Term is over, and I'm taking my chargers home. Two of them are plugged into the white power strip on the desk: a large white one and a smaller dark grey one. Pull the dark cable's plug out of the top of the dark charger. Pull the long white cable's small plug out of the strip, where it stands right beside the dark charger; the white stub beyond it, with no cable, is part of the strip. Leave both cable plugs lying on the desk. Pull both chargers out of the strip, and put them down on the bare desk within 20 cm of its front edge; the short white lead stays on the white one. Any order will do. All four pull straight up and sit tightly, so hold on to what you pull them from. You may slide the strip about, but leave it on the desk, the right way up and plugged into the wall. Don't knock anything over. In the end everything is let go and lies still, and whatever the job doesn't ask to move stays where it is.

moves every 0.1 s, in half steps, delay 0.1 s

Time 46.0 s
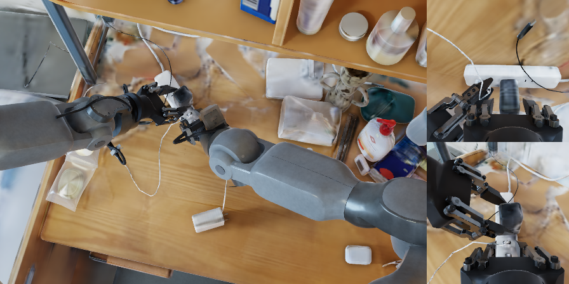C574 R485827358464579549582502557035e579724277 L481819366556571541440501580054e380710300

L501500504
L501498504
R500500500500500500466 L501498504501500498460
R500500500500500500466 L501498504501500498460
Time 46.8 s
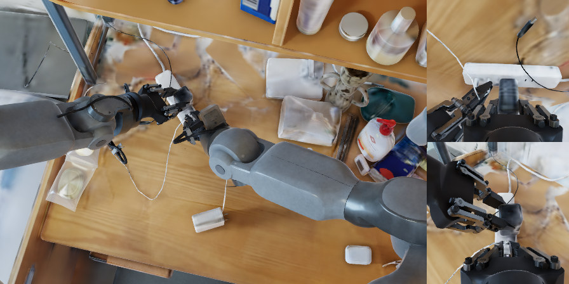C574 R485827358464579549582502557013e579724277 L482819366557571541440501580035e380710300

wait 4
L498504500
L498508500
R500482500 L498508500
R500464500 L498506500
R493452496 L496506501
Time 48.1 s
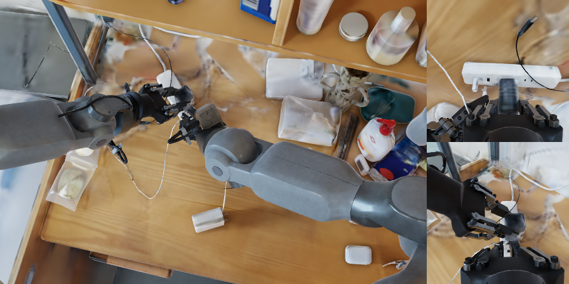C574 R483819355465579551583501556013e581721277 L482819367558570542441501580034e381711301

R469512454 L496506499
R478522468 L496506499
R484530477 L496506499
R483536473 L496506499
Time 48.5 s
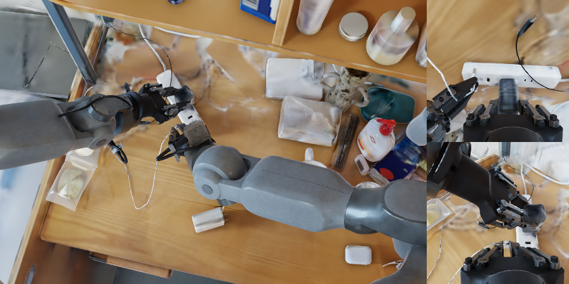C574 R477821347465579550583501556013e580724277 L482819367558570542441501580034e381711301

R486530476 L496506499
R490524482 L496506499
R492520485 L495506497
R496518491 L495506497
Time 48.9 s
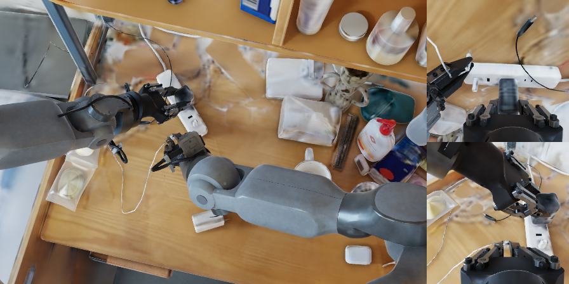C574 R475826344464579550582502557013e578727277 L482819367558570542441501580034e381711301

R499516494 L496506499
R499514496 L496506499
R499514496 L495506497
R499514496 L495506497
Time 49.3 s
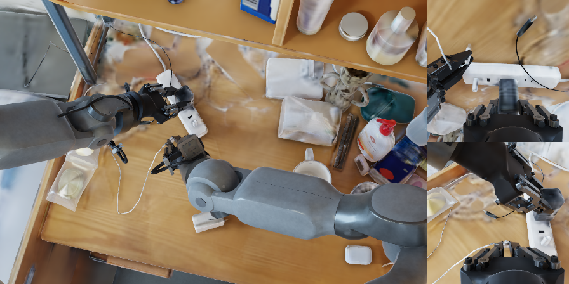C574 R474829343465579550583501556013e577729276 L482819367558570542441501580034e381711301

R499514496 L496506499
R499510496 L496506499
R499506496500500500532 L495506497
R500504498500500500532 L497506497
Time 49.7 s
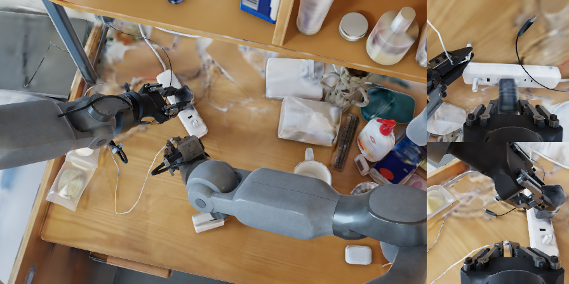C574 R474830343465579550583501556015e576729276 L482819367558570542441501580034e381711301

R499504496500500498526 L496506499
R499504496500500498508 L496506499
R499502496 L497506497
L495506497
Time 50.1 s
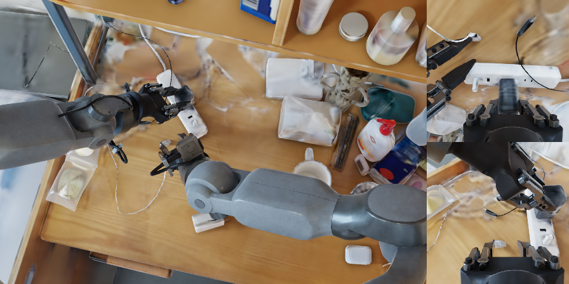C574 R474830343465579550583501556044e576730276 L482819367558570542441501580034e381711301

L495506497
L495506497
L495506497
L497506497
L497506497
L495506497
L495506497
L495506497
L497506497
L497506497
R506472492500500500523 L495506497
R513444485500500502523 L495506497
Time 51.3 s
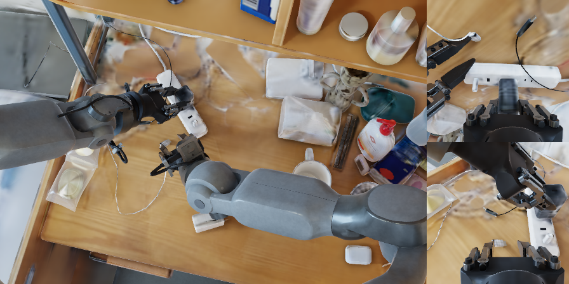C574 R475830342465580549583501556047e577729276 L482819367558570542441501580034e381711301

R533444511503502503515 L497506497
R556466536505504503500 L497506497
R564480545504506501500 L495506497
R551500552504506501500 L495506497
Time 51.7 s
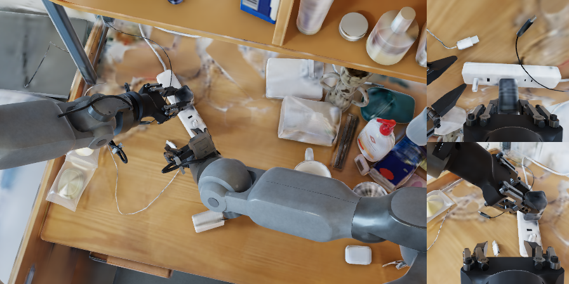C574 R481823343464579550583502556066e583725274 L482819367558570542441501580034e381711301

R538516557504504501500 L497506497
R530522550 L497506497
R510526535 L495506497
R491526525e481524505 L495506497
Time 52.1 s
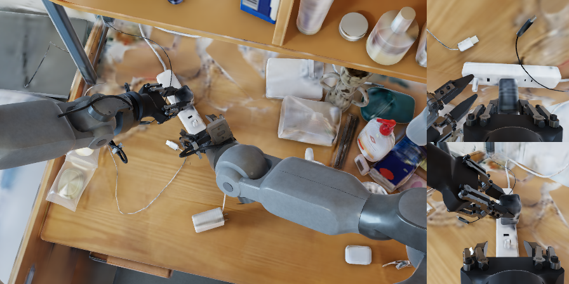C574 R488825353465578553584501554066e584724273 L482819367558570542441501580034e381711301

R486524518e478524503 L497506497
R487520515 L497506497
R491510514 L495506497
R491506512 L495506497
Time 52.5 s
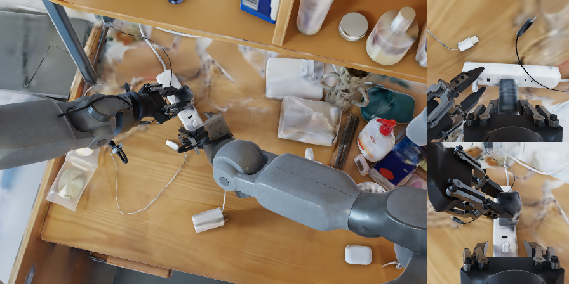C574 R487830356465578552584501554066e581728274 L482819367558570542441501580034e381711301

R490506511 L497506497
R492508510 L497506497
R492508510 L495506497
R493508512 L495506497
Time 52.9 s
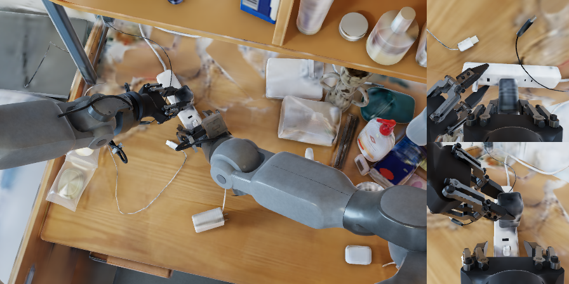C574 R486832357465578553584501554066e579729275 L482819367558570542441501580034e381711301

R494506510 L497506497
R495502505 L497506497
R497500503 L495506497
R497500503502500501460 L495506497
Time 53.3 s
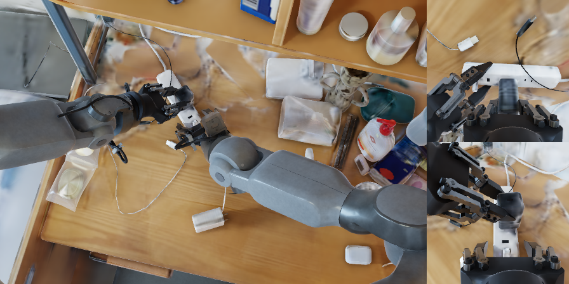C574 R485833358465578553584501554066e578729275 L482819367558570542441501580034e381711301

R499500502502500501460 L497506497
R500502500500500500460 L497506497
R498500500500500500460 L495506497
R500500500500500500460 L495506497
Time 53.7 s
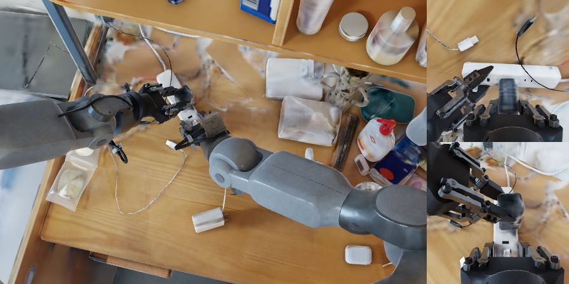C574 R485833359465577553584501554042e578730275 L482819367558570542441501580034e381711301

R500500500500500500460 L497506497
L497506497
L495506497
L495506497
L497506497
L497506497
L495506497
L495506497
L497506497
R500506500 L497506497
R500512500 L495506497
R500512500 L497488497
R501510498 L499472494
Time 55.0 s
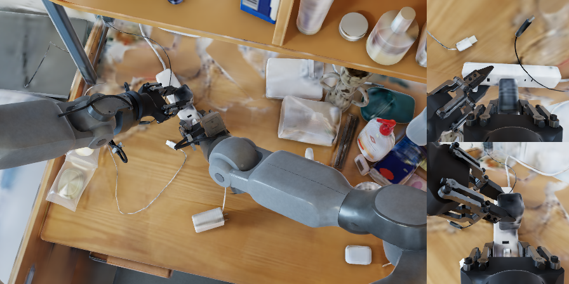C574 R484833359464577554584501554042e578730275 L481819367557570542440501580034e380710300

R505510497 L503458493
R514510499 L514444497
R521512501 L501438485501500494490
R519510502 L479446472497498495490
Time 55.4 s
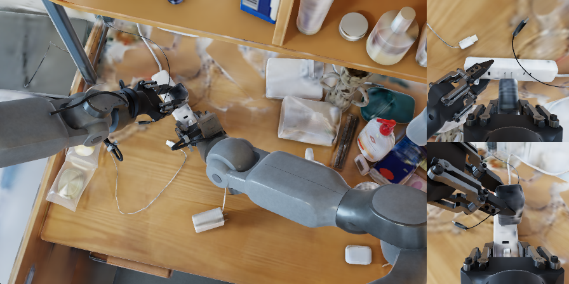C574 R483833359463576553584502555042e577730276 L479813366556572542440501580034e377707298

R514510499 L459466458492498494490
R514510499 L458476452492498492490
R514510499 L454482451492498494490
R514510499 L476484467495500495490e466500461
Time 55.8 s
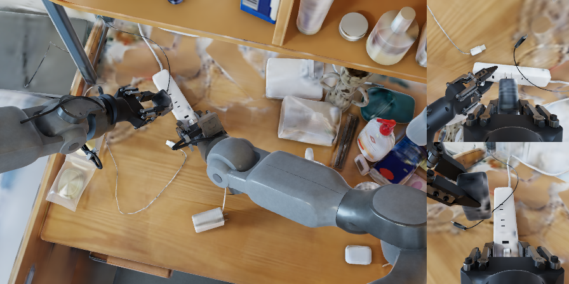C574 R483833359464576553584502554042e577730276 L469809358556573540437506578034e367703290

R514510499 L485486462492498494490e471502462
R514510499 L481488447490494492490
R514510499 L470492435488494491490
R514510499 L488492456492498494490
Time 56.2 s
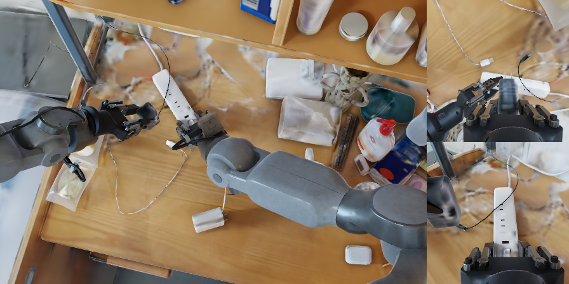C574 R483833359464576553584502554042e577730276 L462808350557573537435513575034e360702281

R514510499 L501498452488496493490
R514510499 L510500438483492490490
R514510499 L505506425481492490490
R514510499 L509500449488496493490
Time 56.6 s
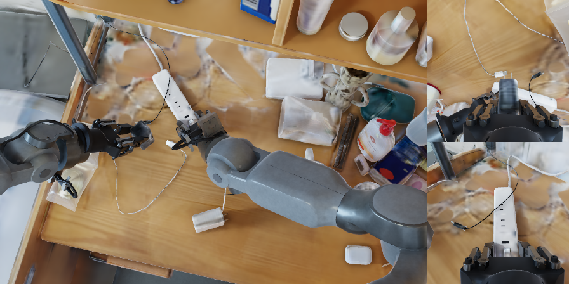C574 R483833359464576553584502554042e577730275 L459809339559574532432524569034e356701275

R514510499e504510491 L511500450490496492490e489508478
R514510499e504510491 L515504439485492489490e488510474
R512510497 L515508425481490488490
R512510497 L516498453488494493490
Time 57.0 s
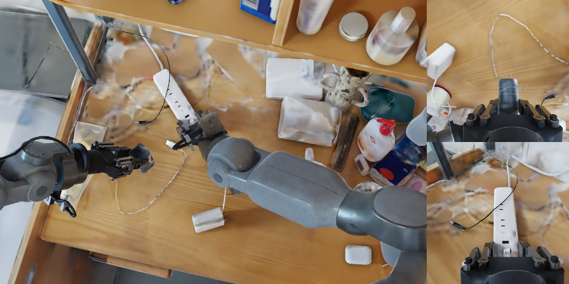C574 R483833359464576554584502554042e577731275 L460812327561575527430534562034e354702270

R512506497 L514498454488496493490
R512502497 L513502440485492489490
R512500497 L513508425481492488490
R507500496 L512504448488496493490
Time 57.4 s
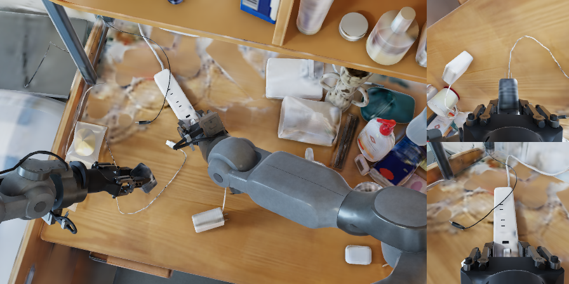C574 R484833359464577554584501554042e578731275 L461814316563574523428544554034e352702268

R503500497500502500525 L513500452488494493490
R501500498500500500525 L513502440483490490490
R500500498500500500522 L513508425481490488490
R496496501500500500507 L511502452488496491490
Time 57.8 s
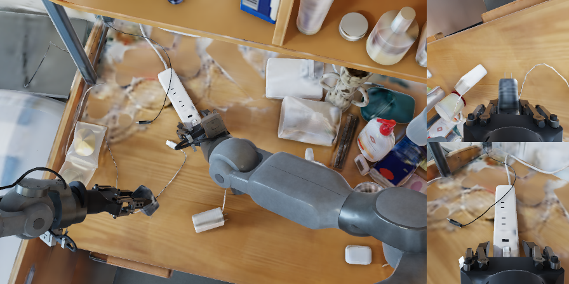C574 R485834359465577553585501553062e578731274 L462817304565573518428553545034e352703266

R496494501 L513502452488496493490
R494494501 L513504442486490491490
R494494501 L512504438484492491490e494508485
R496496501 L509498469460464487490e494508485
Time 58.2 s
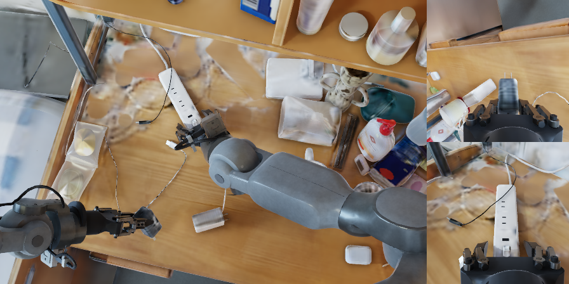C574 R485834358466577553585501553066e578731274 L462819292568572514428561535034e351703265

L508490500434432482490
R504480493 L510490506428424484490
R510462483 L509490504428424484490
R518452479 L509490504428424484490
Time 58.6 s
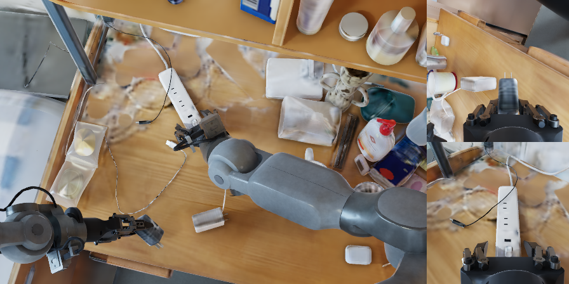C574 R485831357465577553584501554066e579730274 L462820289569571512435569468034e351704263

R522450479 L508492506428424484490
R519448477 L508492506428424484490
R519448477 L503494505429424486490
R519450477 L502494508429424486490e497508486
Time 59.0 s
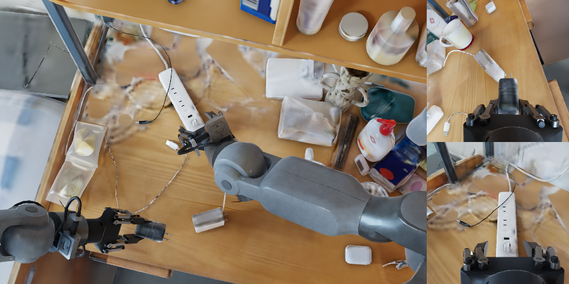C574 R488821352465577553584501554066e586725272 L463820288570571513479537409034e351705262

R521450477 L502496508429424486490e497508486
R513470487 L502520508459456493490
R508490498 L502536508494490499490
R506502501 L503530503
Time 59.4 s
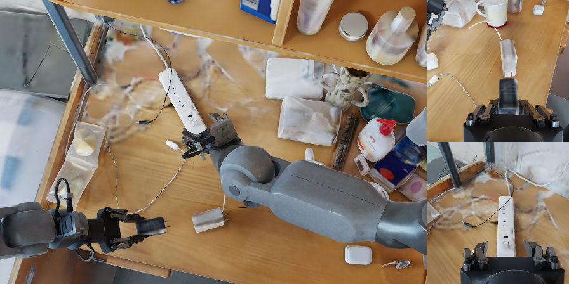C574 R490814349465577553584501554066e591721269 L463822288569571514520499402034e351707262

R504502499 L500526500
R504502499 L503524503
R504502499 L503522503
L503518503
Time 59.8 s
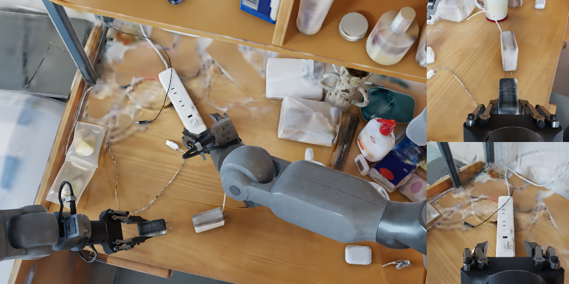C574 R490814349465577553585501553066e591721269 L463828288569571514520499402034e352711264

L503514503
L503510503
Re499488506 L503504503
Re499488506 L504504501
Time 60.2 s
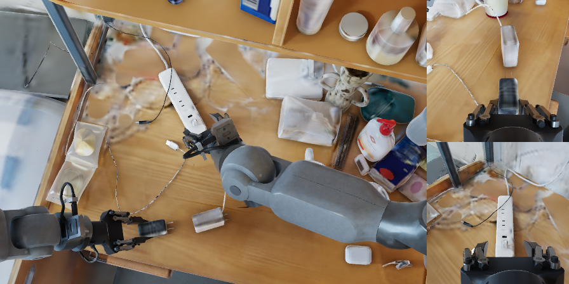C574 R491814349465577553585501553066e591721269 L463831288569571514520499402034e353713265

L505506503
L505506503
L503506503
L504504501
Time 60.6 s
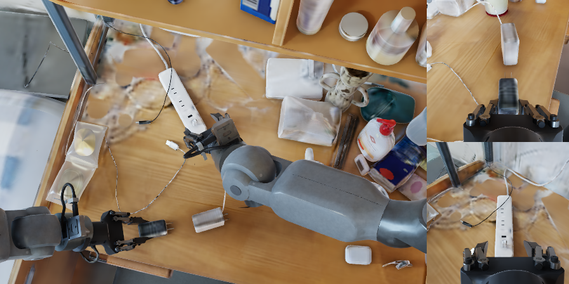C574 R491814349466577553585501553066e591720270 L463833288569571514520500402034e354714266

L502502501500500500522
L500502502500500500522
L500502502500500500519
L502498501500500500506
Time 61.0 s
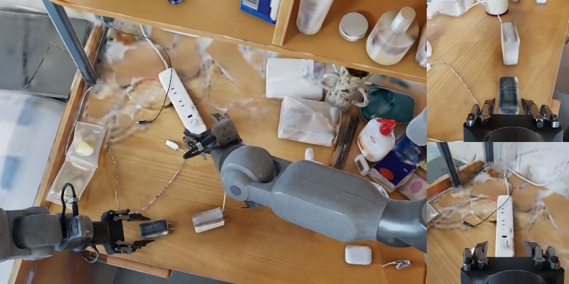C574 R491814349465577553585501553066e591720270 L463833289570570514520500402052e354714266

L504498501
L504498501
L502498501
hold
